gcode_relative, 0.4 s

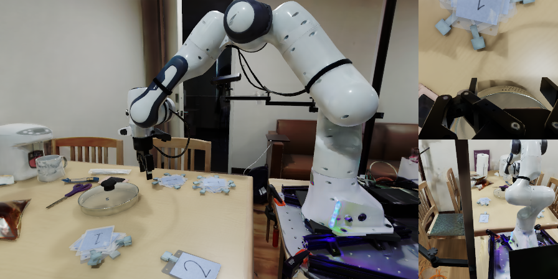R 637 -145 74, -1 -1 -100, -67 74 0, 88. Camera 257 609 417, 16 -96 -23, -99 -16 1

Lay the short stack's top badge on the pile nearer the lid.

G91 G1 X1.8 Y107.5 Z8.9 A0.0 B-0.4 C-29.1 S88.2
